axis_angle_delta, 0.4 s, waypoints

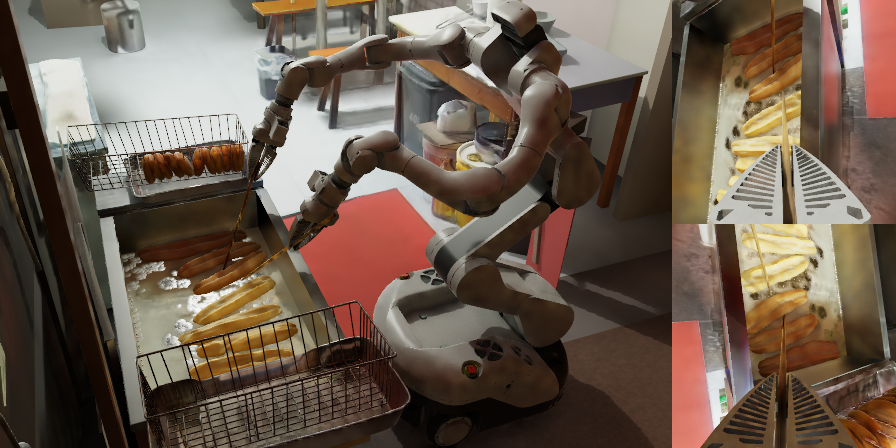R 665 -302 88, 47 10 -88, 88 -13 46, 12. L 643 45 57, 48 -21 -85, -88 -5 -48, 12. Base. Camera 1059 1522 1173, -28 -78 -56, -94 34 0

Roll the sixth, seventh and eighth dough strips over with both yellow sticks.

right position: -0.2 0.8 -1.8; rotation: 0.23 -0.19 0.96 4.2; gripper: 0.0
left position: -0.5 0.8 2.2; rotation: 0.11 0.82 -0.56 0.1; gripper: 0.0
base: 0.0 0.0 0.0
